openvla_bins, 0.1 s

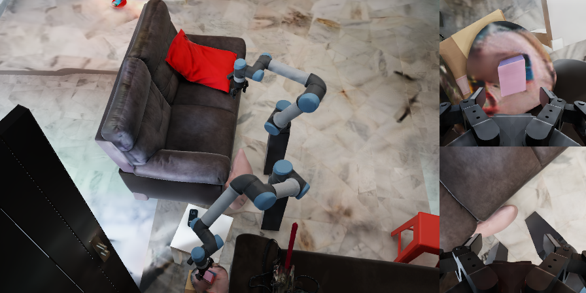R 133 -353 2849, 2 58 82, 75 -55 37, 85. L -79 756 2504, 14 60 79, 59 -69 41, 76. Camera 3057, 0 -57 -82

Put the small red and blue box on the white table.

128 128 128 128 128 128 255 129 134 137 128 126 125 229
